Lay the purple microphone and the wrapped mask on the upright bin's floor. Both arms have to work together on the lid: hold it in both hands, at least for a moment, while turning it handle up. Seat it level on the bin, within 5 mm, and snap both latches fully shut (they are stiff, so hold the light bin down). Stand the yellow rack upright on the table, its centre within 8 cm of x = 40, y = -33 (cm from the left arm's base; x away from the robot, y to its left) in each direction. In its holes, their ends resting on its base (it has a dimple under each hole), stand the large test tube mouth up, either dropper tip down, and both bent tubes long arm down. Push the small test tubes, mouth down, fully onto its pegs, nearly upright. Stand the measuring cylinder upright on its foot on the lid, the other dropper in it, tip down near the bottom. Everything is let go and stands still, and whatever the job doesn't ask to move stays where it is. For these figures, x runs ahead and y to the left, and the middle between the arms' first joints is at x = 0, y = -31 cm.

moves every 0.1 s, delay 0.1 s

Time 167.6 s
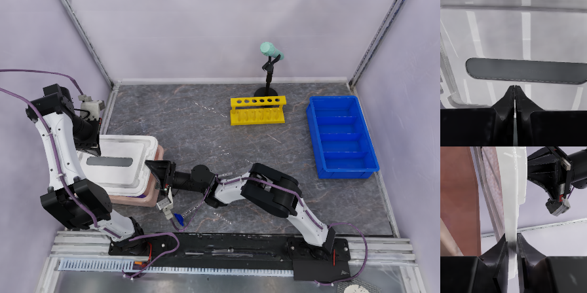C560 R432695345402482509518402498009 L397688353506598520600495492000

R510516499497499497492 L491514493482503506500
R509517499497499496492 L493514492485502505500
R508518500497499494492 L495514491490502504500
R507519500497499493492 L497517491492501502500
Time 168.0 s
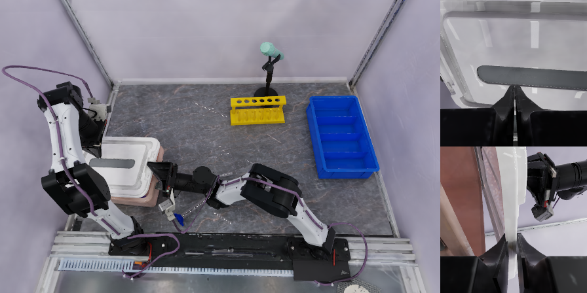C560 R433697344402482509518402498009 L394693354502600506599499489000

R506519500497499493492 L499515491494500500500
R506521500497499492492 L499513494496500500500
R506521501497500492492 L499510496
R506522501497500491492 L499510495
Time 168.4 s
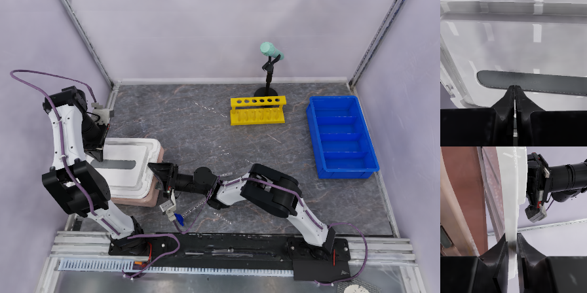C560 R433697344402483509517401498009 L394698353501600501599499489000

R506523501497500491492 L499508495
R506524501497499490492 L499507495
R506524501497499490492 L499505495
R505523501497500490492 L499507495
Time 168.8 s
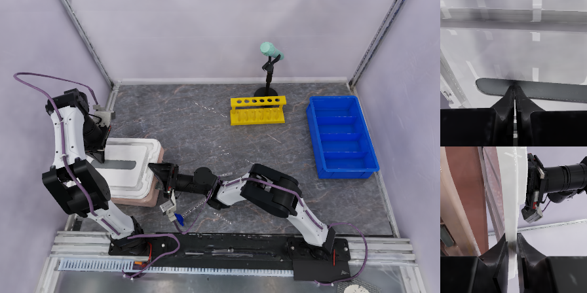C560 R434698344402484509516401498009 L394700353501600501599499489000

R505522501497499491492 L499509495
R505522501496499491492 L499510495
R505521501497499491492 L499510495497500500500
R504517500497499492492 L499509495496500500500
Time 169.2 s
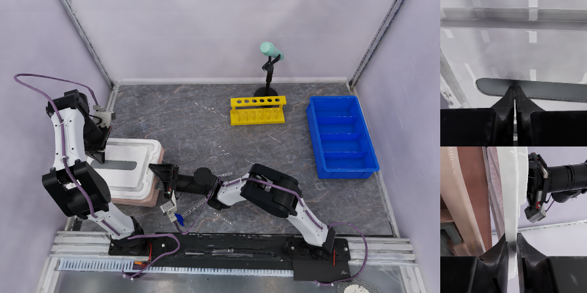C560 R434700343401486509514401498009 L394701353501600502599499489000

R503511500497499495492 L499507496497500500500
R502505501497499497492 L499505496
R502504500497499497492 L499505496
R501504500498500498492 L498505496
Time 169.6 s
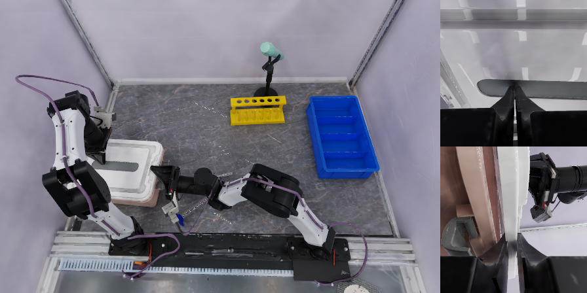C560 R435703343401490509510400499009 L394702353501600502599499489000

R501504500 L498505496
R500503500 L498504497
R500503500 L498504497
R500502500498500500506 L498504497
L498504497497501500500
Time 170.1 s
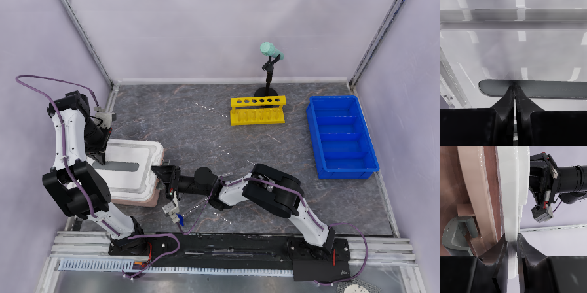C560 R435703343401492509508400499009 L394702353501600502599499489000

R500500500498500500514 L498504497
R500498500498500500507 L499504497
R500498500498500500512 L499504497
R499501500 L499504497
